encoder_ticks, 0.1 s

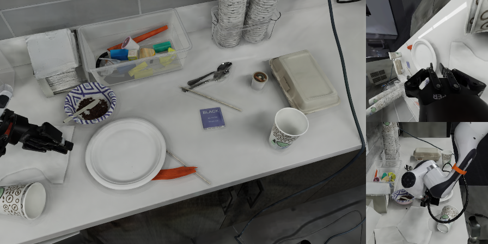R joints -4 20 12 -117 -50 108 49, 526 -96 72, -16 -71 -68, 13 67 -73, 27. Camera 118 -326 804, 51 -10 -85, -17 -99 2
2007,2281,2181,714,1475,3275,2601,27

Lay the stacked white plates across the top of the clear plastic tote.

2011,2285,2176,720,1470,3273,2605,27
